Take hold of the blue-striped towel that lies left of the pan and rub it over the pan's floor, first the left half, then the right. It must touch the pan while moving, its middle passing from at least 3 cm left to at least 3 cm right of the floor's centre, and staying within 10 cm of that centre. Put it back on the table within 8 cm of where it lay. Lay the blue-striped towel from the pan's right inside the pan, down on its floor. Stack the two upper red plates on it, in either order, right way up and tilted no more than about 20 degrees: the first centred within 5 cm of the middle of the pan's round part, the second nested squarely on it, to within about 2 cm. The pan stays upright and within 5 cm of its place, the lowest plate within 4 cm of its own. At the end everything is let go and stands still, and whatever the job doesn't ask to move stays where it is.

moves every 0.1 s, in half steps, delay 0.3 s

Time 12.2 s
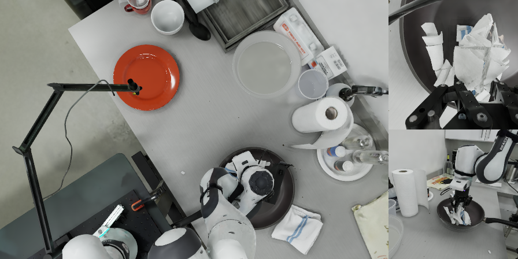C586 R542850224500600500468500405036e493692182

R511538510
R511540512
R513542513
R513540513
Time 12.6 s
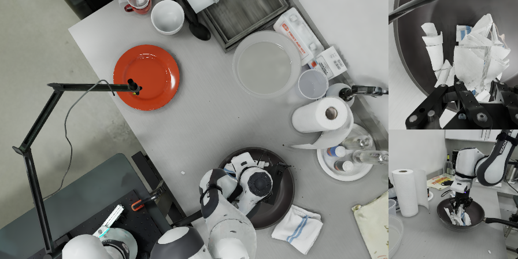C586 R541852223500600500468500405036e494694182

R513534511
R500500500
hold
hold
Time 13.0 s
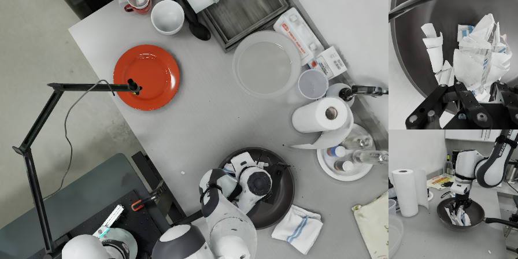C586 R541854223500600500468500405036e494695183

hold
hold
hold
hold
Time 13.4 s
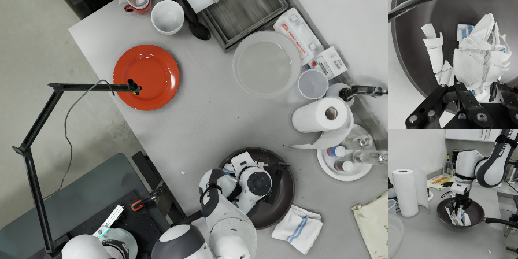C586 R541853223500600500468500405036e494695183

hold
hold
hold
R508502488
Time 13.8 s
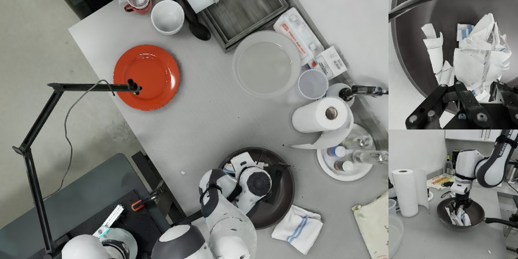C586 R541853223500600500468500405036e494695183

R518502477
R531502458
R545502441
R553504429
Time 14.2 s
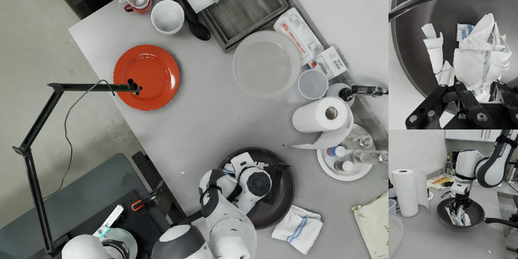C586 R541854223500600500468500405036e495695182

R558504427
R559504431
R557506437
R556508441501494504490
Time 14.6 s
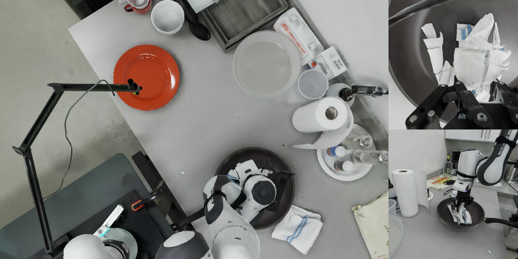C586 R547853214501600500466500406035e496695178

R555512443501494504490
R547514455500496506490
R539516467500496506490
R524516485500496506490
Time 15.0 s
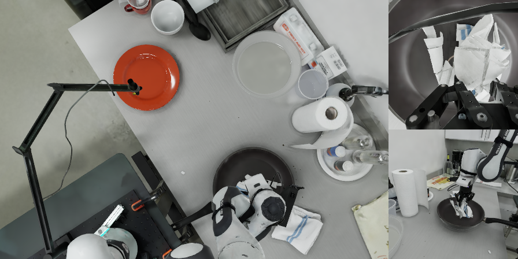C586 R553852204503600500466501406035e497695172

R515514499500494506490
R509512505500494506490
R509512505501494504490
R509510503501496504490
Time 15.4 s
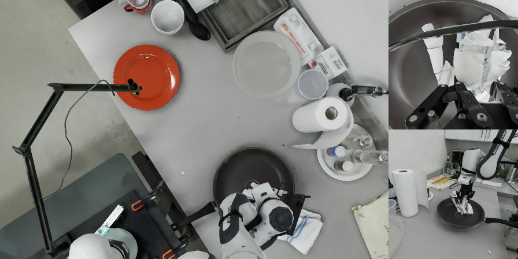C586 R558853198502600500466500406035e498696168

R509512503501496504490
R508510503
R508510503
R506508500
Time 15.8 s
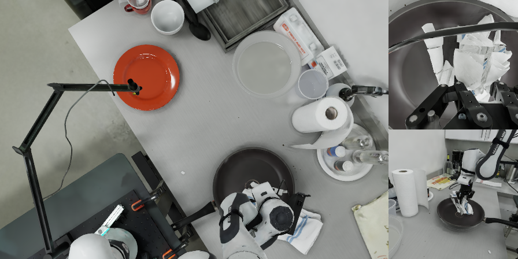C586 R558853199502600499467500406035e499697168

R504508501
R504508501
R502506501
R502506501
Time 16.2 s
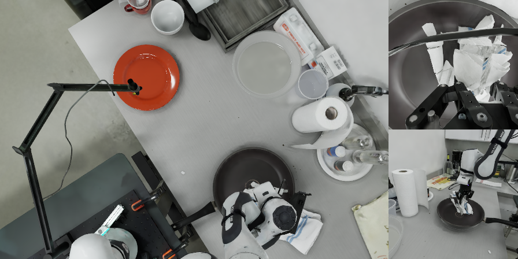C586 R559854199500600499468500405035e499697167

R499490504
R497472508
R489424520
R480376527
R461342548499510502490
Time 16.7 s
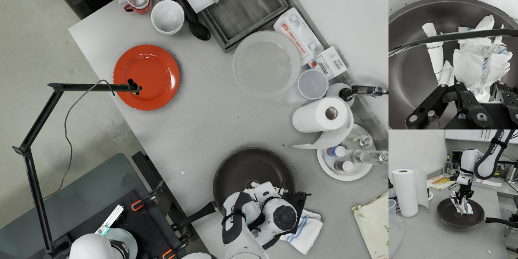C586 R559853199500600500468500405035e498696167

R435322563497520501490
R398356590497542501490
R372398611496560501490
R357442625495574503490
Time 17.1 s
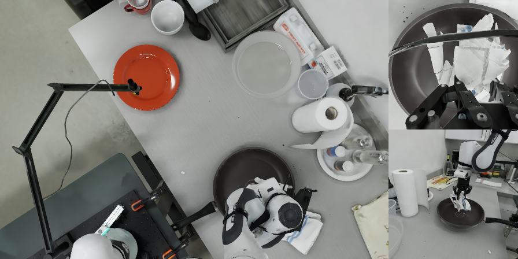C586 R560839207500600502466502406035e493690168

R354470633495582503490
R363480631497586501490
R373484626496588499490
R382482625497588497490
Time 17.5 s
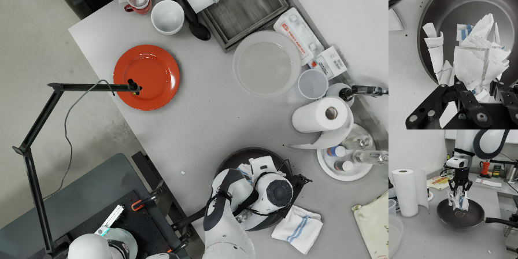C586 R547828224500600501444501417035e484680174

R386480626497588495490
R394488623499586496490
R401498621499584496490
R428526594500568494490
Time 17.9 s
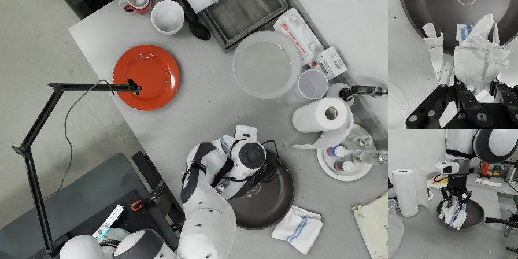C586 R526828249498600499414498450035e477679188

R449556571501554496490
R476586540501538496490
R496606520503526497490
R506614508501518496490
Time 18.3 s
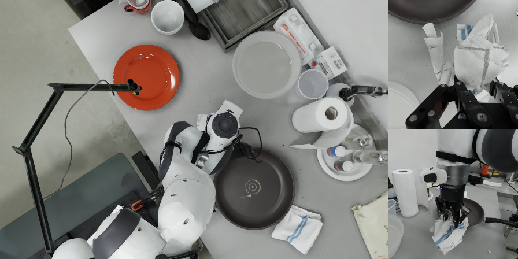C586 R512829265499600499403499477035e473681197

R509614505501512496490
R508592507502508494490
R509568510502506494490
R509536510503506492540
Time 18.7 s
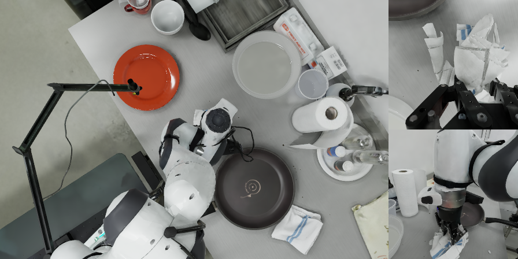C586 R509846267497600499401497489035e477690206

R510510508501506492540
R508500507501506492540
R507500504501504492540
R506500502501504492532
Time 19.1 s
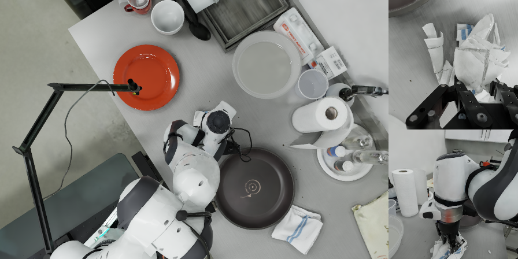C586 R509855268497600499401497489043e480697211

R506498500503504492524
R503496499502504494515
R499494497501504498507
R496494494
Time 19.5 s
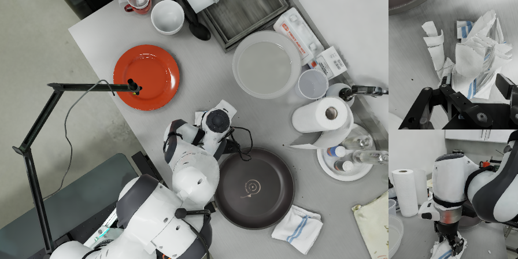C586 R511855269499600499401499490078e479698212

R496494494
R497494495
R497494495
R497494497
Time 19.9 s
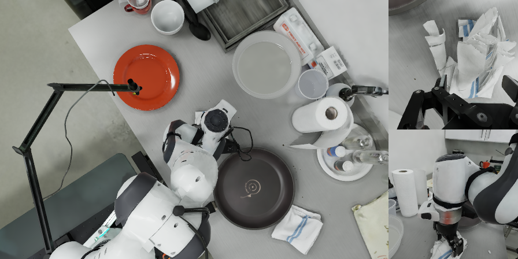C586 R511856269500600500400500492085e479698212

R499494497
R499494497
R501494498
R501496498
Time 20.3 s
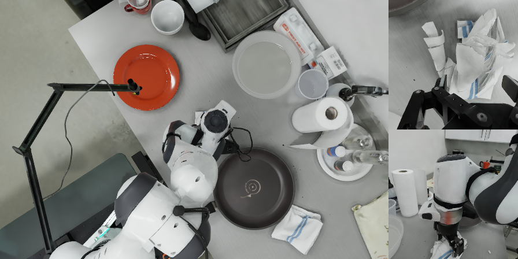C586 R510856269500600499400500492085e479698212

hold
hold
hold
hold
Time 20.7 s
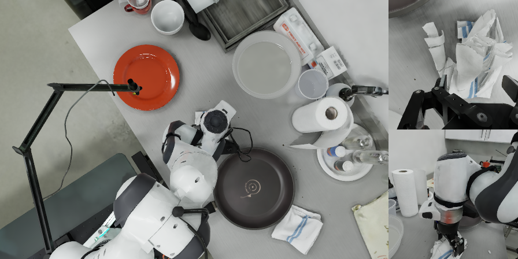C586 R510855269500600500400500492085e478697212

R500484500
R500468500
R500420500
R496378499
R511360472497518501500
R527358444497536503500
R546402412499556504500
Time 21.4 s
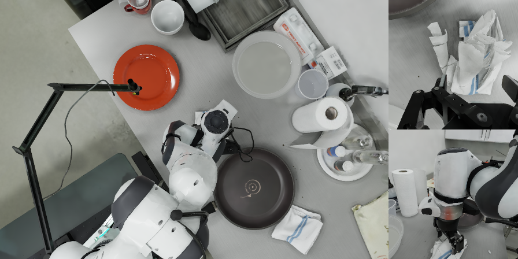C586 R512848269501600501400501492085e477692208

R556446394499570504500
R563484388498578506500
R567504389498582506500
R570510399501582504500
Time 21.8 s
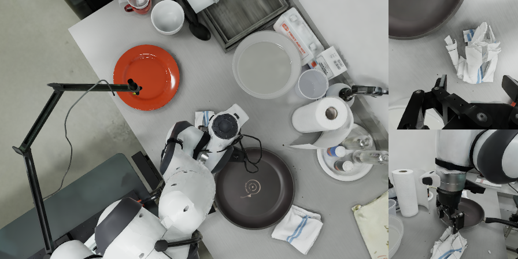C586 R520831260502600500401502514085e473682199

R572510404501582503500
R575508407502584501500
R579508410504584501500
R580508411504584501500
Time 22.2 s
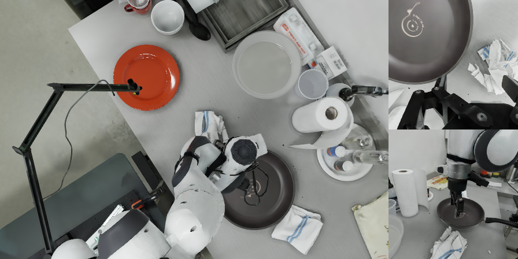C586 R531832242500600498415501553085e474679194

R584510412504584499500
R588512413503584499500
R592516415503582499500
R595520418502582501500
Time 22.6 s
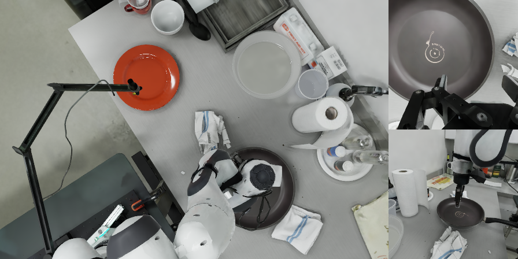C586 R542832226500600498445501583085e477680190

R596524416502582501500
R599528413501582503500
R599530411501582504500
R606534403503580505500
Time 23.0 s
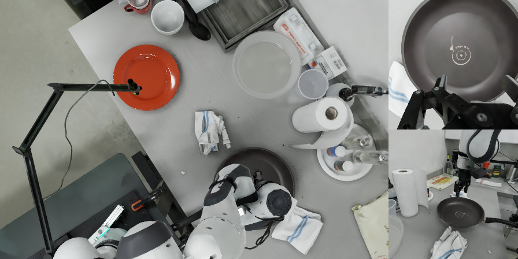C586 R553831212501600499479501598085e480681187

R615538395503576505500
R620548388503562505500
R623556385503548505500
R614560399503530505500
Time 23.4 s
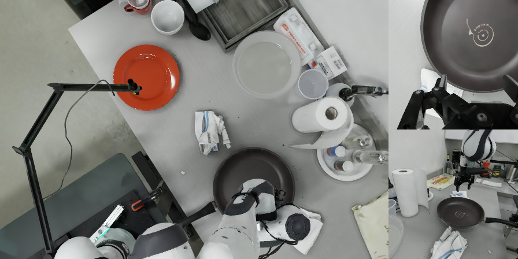C586 R569833193501600499525501597085e487686184

R604562415503518505500
R582556445503508503500
R565548471
R541536497
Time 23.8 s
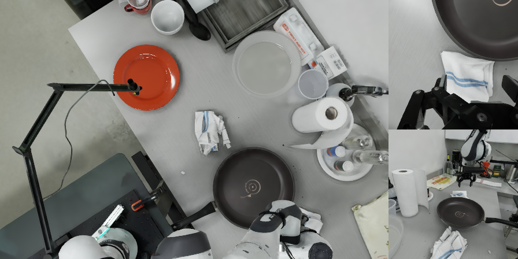C586 R583838173501600498544501590085e495694179

R527526513505496504500
R516520520505496504500
R513518519505496504500
R511516518505496504500
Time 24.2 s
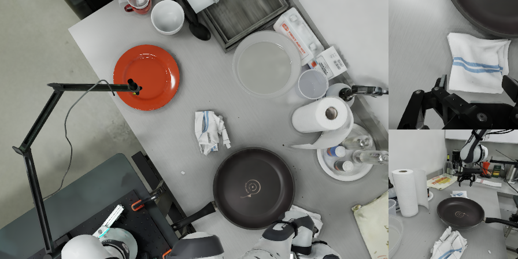C586 R589841167501600497547502588085e499700176

R508518520505496504500
R509516516505496504500
R507514511
R504508506
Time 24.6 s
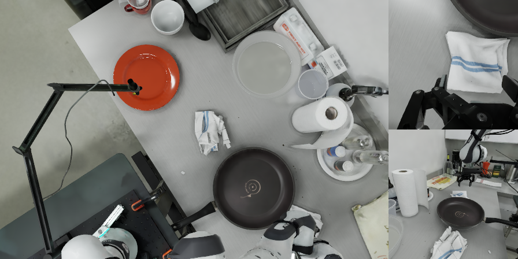C586 R591842168500600498546501589085e500702177

hold
hold
R498496499
R499496497
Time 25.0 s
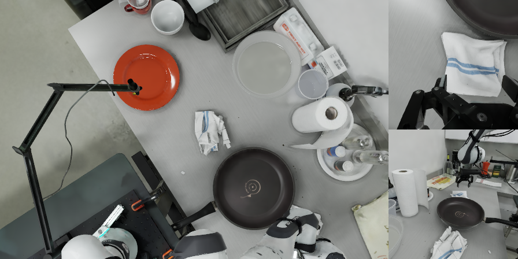C586 R592844170499600500545501589085e501704177

R497496497
R496496499
R496496499
R497496501
R497496501
R497496501
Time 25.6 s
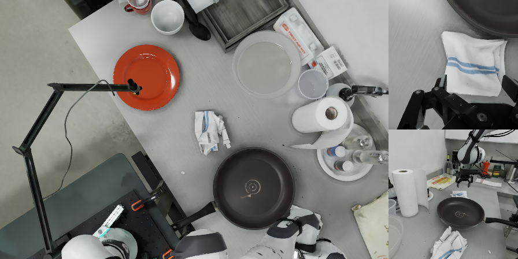C586 R592844170499600500545500589085e501704177

R497496501
R497496501
R496496501
R496496499
R496498499
R496498499
R496500499
R496500501
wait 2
R501516498500504500500
